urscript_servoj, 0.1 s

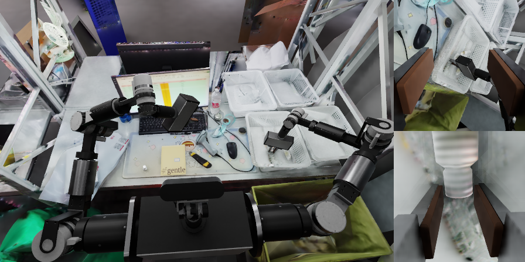R joints 5 43 -20 -91 93 73 62, 463 -498 23, 1 0 -100, -34 -94 -1, 22. L joints -24 97 -31 -79 100 -85 51, 419 -39 469, 44 -57 -70, 43 -55 72, 40. Camera -129 -1 1172, 56 -3 -83, -6 -100 0
servoj([0.0809, 0.7422, -0.3513, -1.5883, 1.6195, 1.2740, 1.0889]) # right
rq_move(180) # right
servoj([-0.4275, 1.6991, -0.5355, -1.3787, 1.7462, -1.4798, 0.8837]) # left
rq_move(117) # left

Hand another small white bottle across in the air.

servoj([0.0777, 0.7464, -0.3507, -1.5786, 1.6263, 1.2790, 1.0824]) # right
rq_move(113) # right
